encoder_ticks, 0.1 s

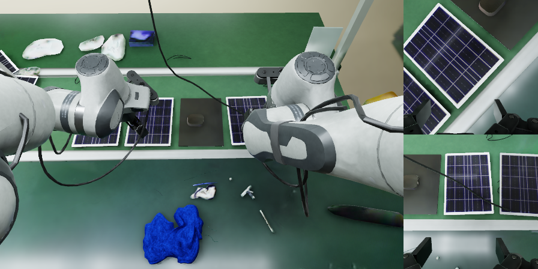R joints 19 7 -11 -132 -2 160 9, 608 -209 219, 37 -1 -93, 0 -100 1, 88. L joints 4 27 -10 -115 8 155 35, 668 200 133, 25 -6 -97, -72 -67 -15, 88. Camera 115 -12 877, 57 -1 -82, -1 -100 0
2262,2126,1917,545,2020,3866,2145,88,2096,2350,1929,742,2144,3817,2443,88

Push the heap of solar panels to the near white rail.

2262,2126,1917,545,2020,3866,2145,88,2070,2276,1959,665,2117,3848,2303,88
